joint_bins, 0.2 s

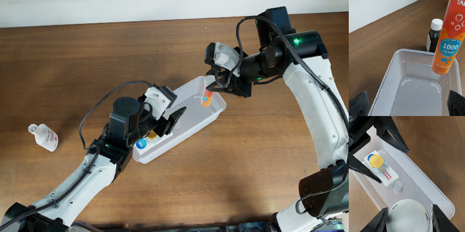R joints 8 101 100 -72 -42 -64, 363 -82 261, 11 70 -71, 99 -16 0, 36. L joints -26 82 38 20 20 9, 348 15 181, 63 -68 -37, -74 -67 -1, 69. Camera 36 25 893, 36 -1 -93, -5 -100 0

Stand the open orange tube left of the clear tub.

128 128 128 128 128 128 0 138 145 134 148 164 134 181
